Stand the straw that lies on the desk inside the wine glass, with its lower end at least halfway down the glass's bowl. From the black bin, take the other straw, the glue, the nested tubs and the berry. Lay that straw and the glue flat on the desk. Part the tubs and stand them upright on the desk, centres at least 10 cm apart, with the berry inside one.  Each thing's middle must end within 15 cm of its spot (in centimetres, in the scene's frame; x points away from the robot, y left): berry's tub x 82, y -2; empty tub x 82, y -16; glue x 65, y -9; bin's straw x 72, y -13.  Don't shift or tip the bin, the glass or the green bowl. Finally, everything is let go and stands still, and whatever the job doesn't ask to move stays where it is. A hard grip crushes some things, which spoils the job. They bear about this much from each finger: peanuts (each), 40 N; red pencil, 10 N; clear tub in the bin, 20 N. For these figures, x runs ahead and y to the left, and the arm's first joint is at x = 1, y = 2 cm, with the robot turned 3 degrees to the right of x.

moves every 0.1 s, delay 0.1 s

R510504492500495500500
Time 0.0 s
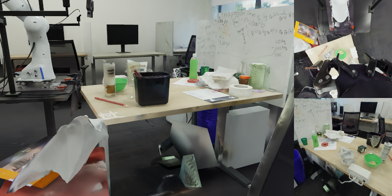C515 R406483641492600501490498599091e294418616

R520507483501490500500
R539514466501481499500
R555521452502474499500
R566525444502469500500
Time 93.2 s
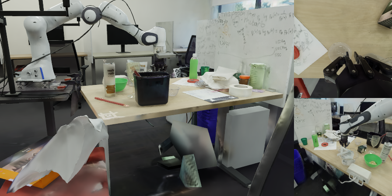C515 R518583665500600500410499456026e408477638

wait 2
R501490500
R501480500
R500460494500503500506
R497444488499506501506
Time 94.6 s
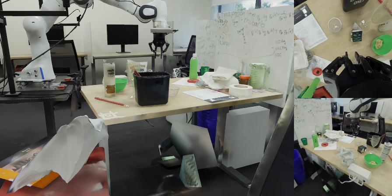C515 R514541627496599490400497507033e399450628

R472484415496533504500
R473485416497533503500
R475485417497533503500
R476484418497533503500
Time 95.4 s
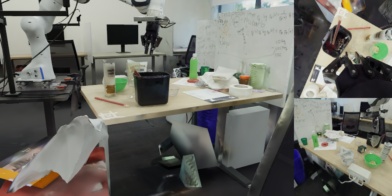C515 R498529569483598487429497570033e395445613

R485508426496528502500
R486521436497522502500
R487531452497516502500
R488534462498513502500
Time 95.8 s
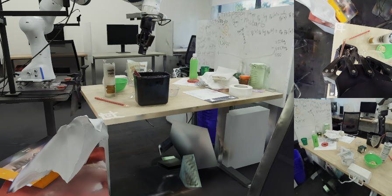C515 R489531546478597489450498586033e396447606

R494529474498509501500
R498525481498507500500
R503517490499504500500
R506512496
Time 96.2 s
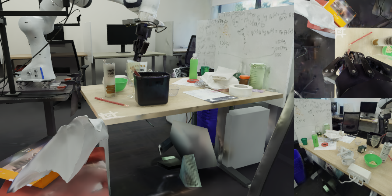C515 R485537539475596489458499591033e397450602

R509508499
R510507500
R510507500
R510507500
R509506499
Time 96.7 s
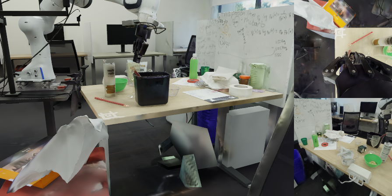C515 R485538539475596490458499591033e397451602

R508505499
R506503499
R504501499
hold
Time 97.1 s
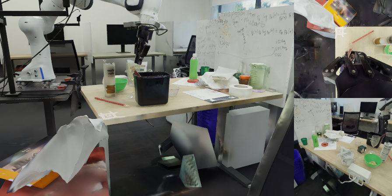C515 R487540539476596489458500591033e398453602

hold
R498498501
R498499502
R498499502
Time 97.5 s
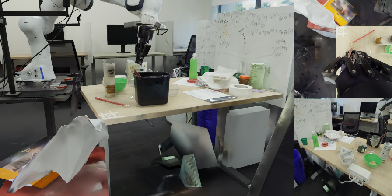C515 R487539538476597489458500591033e398453601

R498499502
R497499502
R497499502
R497499501
R497498501
R498498501
R498498501
R499498501
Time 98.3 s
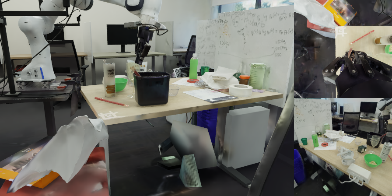C515 R487540538476596489458499591033e398453601

R499498501
R499498501
hold
hold
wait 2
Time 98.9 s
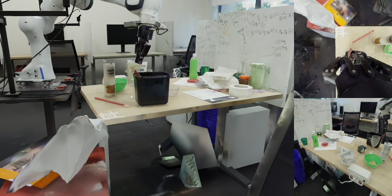C515 R487539538476597490458499591033e398453601

hold
R496510501500501500500
R494518501
R493523501499503500500
R495524500499503499500
R496521500499502498500
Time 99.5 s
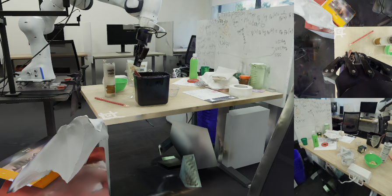C515 R484544539474596491460498592033e398453601

R499515500499502498500
R500512500499501498500
R501510500499501498500
R502510500499501497500
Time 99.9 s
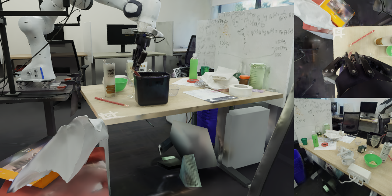C515 R483548539474596491461498592033e398453602

R501511500499502497500
R501511500499502497500
R500510500499502498500
R501507500
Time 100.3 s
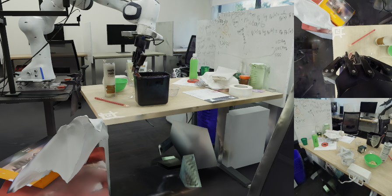C515 R482551539474596491462498593033e398453602

R503504500
R504502499
R504502499
R504502499
R504502499
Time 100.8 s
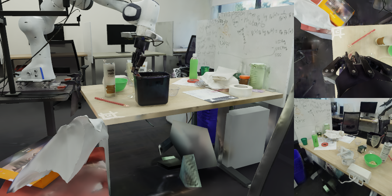C515 R482551539474596491463498593033e398453602

R503501499
hold
hold
hold
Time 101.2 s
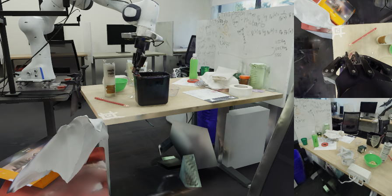C515 R483552539476597491463499593033e398453602

hold
hold
hold
hold
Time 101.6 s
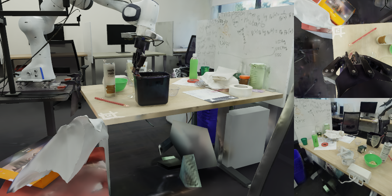C515 R483552539476597491463500593033e398453602

hold
R500501500500499500468
R500501500500499500468
R500501500500499500471
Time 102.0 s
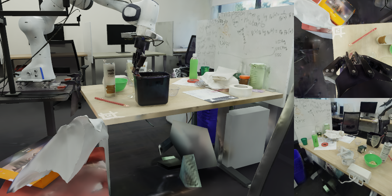C515 R483552539476597491463500593019e398453602

R500500499500500500481
R500500499500500500491
R500500500500500500494
R500500500500500500494
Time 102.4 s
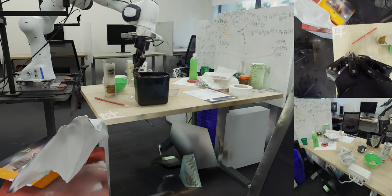C515 R483552539476597490463500593006e398453602

R500500500500500500494
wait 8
R497496499
R494492498
R488485495
R483479494
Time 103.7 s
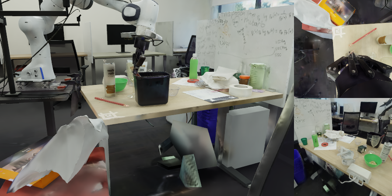C515 R482551538476597491464500593006e397451603

R481473494
R479470495
R484452501502498496494
R488435507504497491494
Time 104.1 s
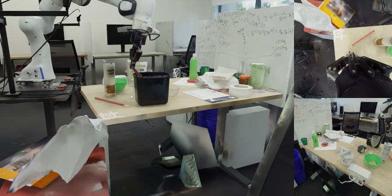C515 R478542536478597491465500594006e393445603

R497424519506497487494
R504421531507498484494
R519443550506498488494
R531467566504499492494
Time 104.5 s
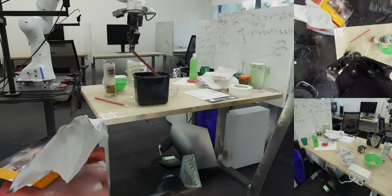C515 R480519541492600496464501593006e385434606

R542492577503499496494
R548507581
R550513578501501499494
R554512571
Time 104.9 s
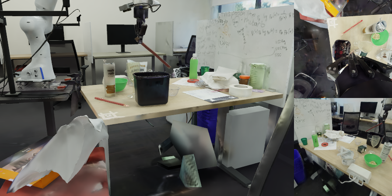C515 R491517567496600499462499593006e384432612

R558510567500503498494
R560510565500503498494
R560517564500503498494
R559525564500503499494
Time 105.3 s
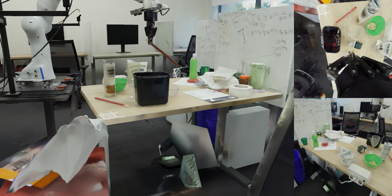C515 R506519590500600500464500593006e390438618

R553540557
R549552551
R542565541
R538572533
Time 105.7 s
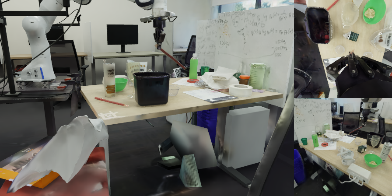C515 R518531609500600500464500593006e398449623

R534570526
R532564521
R527550516
R524537512
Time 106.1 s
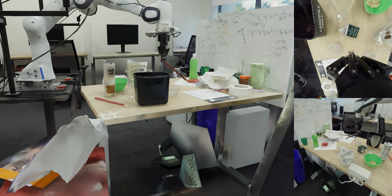C515 R523551617498600500465499594006e405463625

R519521506
R515510503
R511504501
R509502499
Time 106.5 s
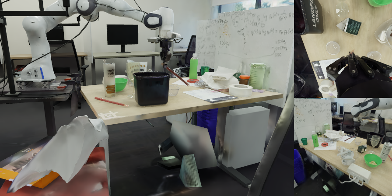C515 R526556619499600499464500593006e408470626

R507503499
R506504499
R505503499
R506499500
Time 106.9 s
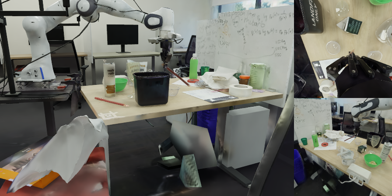C515 R526558618498600499466500594006e408472625

R506494501
R505492502
R503493502
R501496502
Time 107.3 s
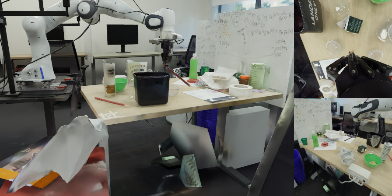C515 R528557618499600500466500594006e409474624

hold
R498501500
R498502499
R498501499
hold
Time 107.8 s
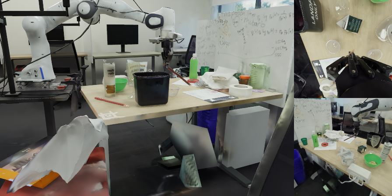C515 R528556619499600500466500594006e409474624

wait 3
R499514499
R499528499
R494539498
R490546496
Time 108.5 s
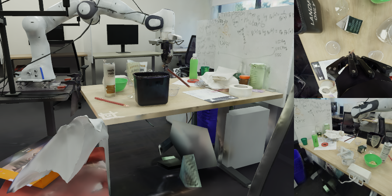C515 R527562618498600500466499594006e409475625

R490537497
R487536498
R484535498
R486527500
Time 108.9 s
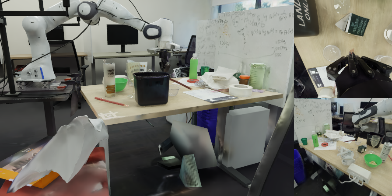C515 R524575616499600499468500595006e409475625

R486528500
R488525500
R489524500
R491523500
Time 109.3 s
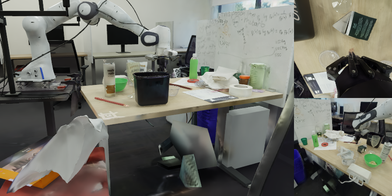C515 R521584615499600499468500595006e409475626

R492521500
R494519500501497499494
R497515501501497499494
R498513501500497499494
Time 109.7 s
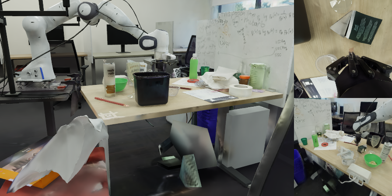C515 R519589615499600500468500595006e409475626

R499512501
R499513501
R499513500
R499514500
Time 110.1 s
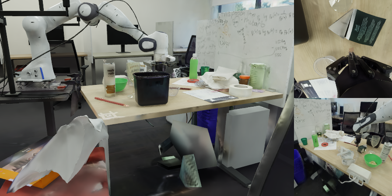C515 R518591615499600499468500595006e409476626

R500512500
R500509501
R501506501
R501504501
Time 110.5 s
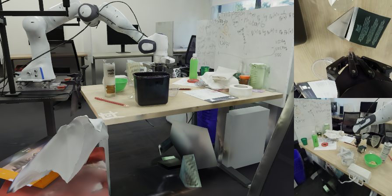C515 R518593615499600499468500595006e409477626

R501504501
R501503501
R501503501
R501502501
hold
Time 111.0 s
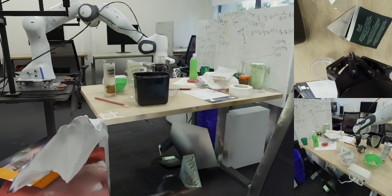C515 R518594615499600500466500594006e410478626

hold
hold
R501499500500500500524
R501499499500500500524
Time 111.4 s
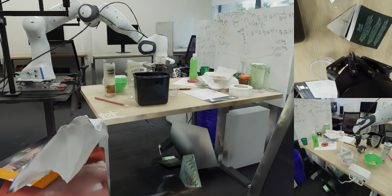C515 R518594615500600500465500594008e410478626

R501499499500501500522
R501499499500501500513
hold
hold
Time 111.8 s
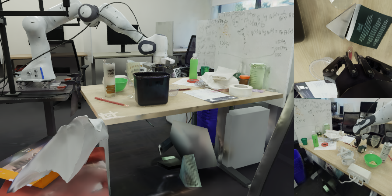C515 R518594615500600500465500594030e410478626

hold
hold
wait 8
R499490500
R500480500
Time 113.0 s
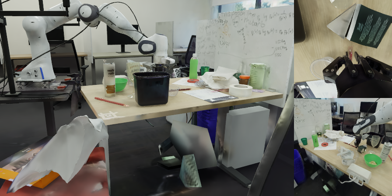C515 R519594615500600500466500594030e409477626

R500459500
R499440501
R497424500500493501512
R494415498499487501512
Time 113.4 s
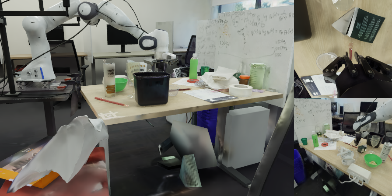C515 R522581615502600500466500594033e408472626

R490411492498471500509
R485411485496458500500
R479422472495447499500
R475433461496441499500
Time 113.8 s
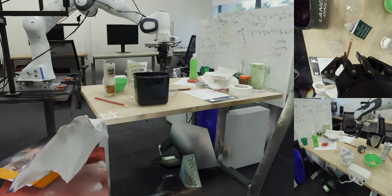C515 R524555611506600498437505578042e404459623

R470454448496438499500
R468471440496436499500
R467485434496435498500
R469493432496435496500
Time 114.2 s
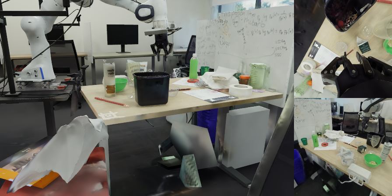C515 R519542592509600499404509528042e398449614

R473499435496437495500
R476501438496439495500
R482508447497456496500
R488513454497473497500
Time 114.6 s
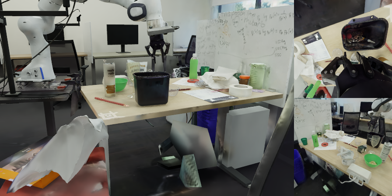C515 R513543568513599503405513473042e394447603

R495518465498485498500
R501523473498490499500
R505521482499493499500
R508517486499494498500
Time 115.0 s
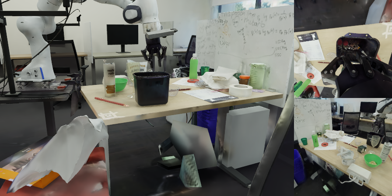C515 R510548556512599503407513464042e394449597

R509510492499495498500
R509504497499495498500
R508500501499495498500
R507499503499495498500
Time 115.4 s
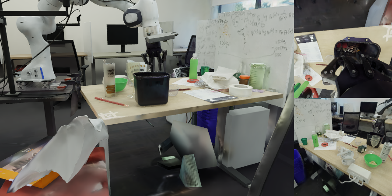C515 R511551554513599503408513464042e395452595

R506500503499496498500
R505500503499496499500
R504501502499496499500
R502501500e498501494
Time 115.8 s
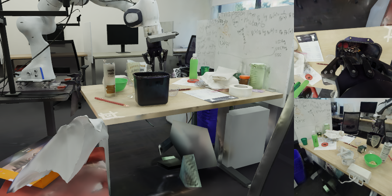C515 R512551555513599503409514461042e395452595

hold
hold
hold
hold
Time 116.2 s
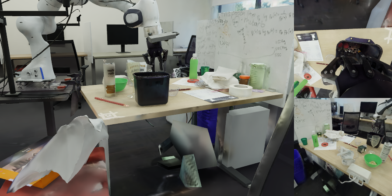C515 R512551554514599503410514460042e395452594

R501500502
R501500502
hold
hold
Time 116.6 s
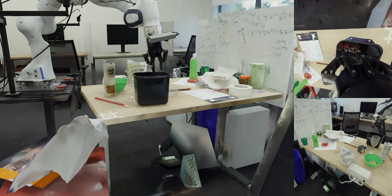C515 R512551555514599503410514459042e395453594

hold
R500514505500498500500
R501528510499495500500
R501528510499495500500
R500535508499488498500
R498538506498483497500
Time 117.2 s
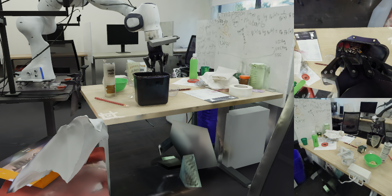C515 R513558557515599503412514456042e396456593

R497541503497478497500
R496544502497476496500
R497543502497476496500
R497541502498477496500e497520477
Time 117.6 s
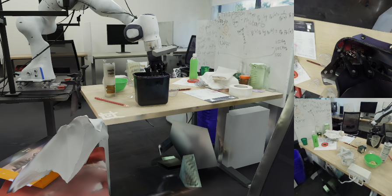C515 R514571557518598503424516437042e398461590

R499536502498479497500e496521476
R501532502499481497500
R501520501499486497500
R505517503499488497500
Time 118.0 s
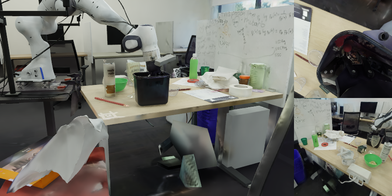C515 R513582557520598504436516425042e398467585

R507515504499488498500e498519486
R507512505499490498500e497519485
R507512503500492498500
R505512500501495499500
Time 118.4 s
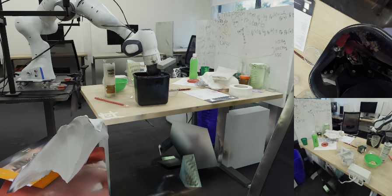C515 R515585558521598504444516418042e397471582

R505510501501496500500
R506510504500496500500e498518490
R505509505500495500500e498519489
R504510504501496500500
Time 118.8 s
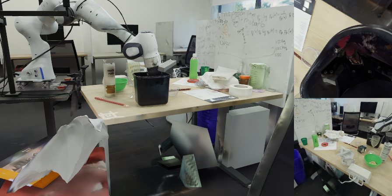C515 R517588558523597504447516416042e397475579

R500508503
R497506504
R497502506e497505494
R498500507e497503495
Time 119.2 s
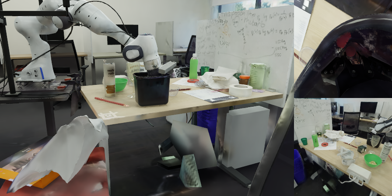C515 R517590557524597505448517416042e396479577

R498500506
R497501506
R497501506
R497501507
